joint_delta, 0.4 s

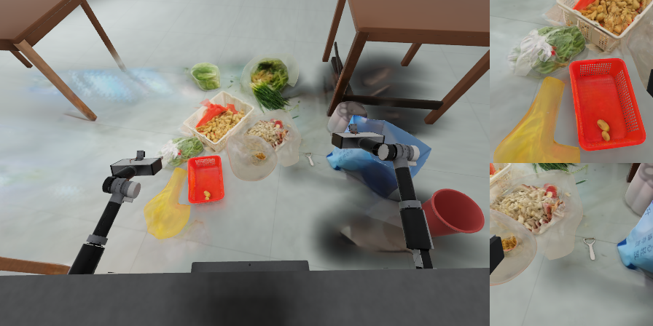R joints 110 -78 -88 -79 16 51 -6, 721 -408 662, 77 1 -64, 0 -100 0, 82. L joints -82 -89 101 -101 13 45 -16, 654 419 612, 76 1 -65, 1 -100 0, 82. Torso joints 454. Base. Camera 145 -2 1373, 53 1 -85, -1 -100 -3

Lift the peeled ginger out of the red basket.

R523496496528497505496473 L479469492532520521477488
